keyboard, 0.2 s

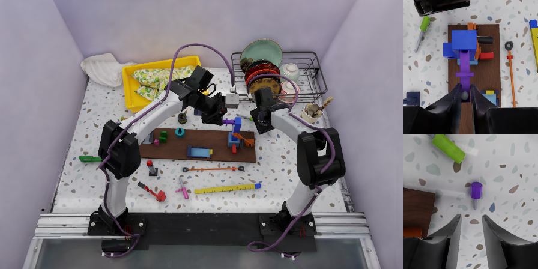R 275 910 537, 17 87 46, 91 -32 27, 28. L 77 790 498, 76 65 -3, -4 1 -100, 12. Camera 966, 0 87 49, 100 -1 0

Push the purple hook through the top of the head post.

L> d8 x12
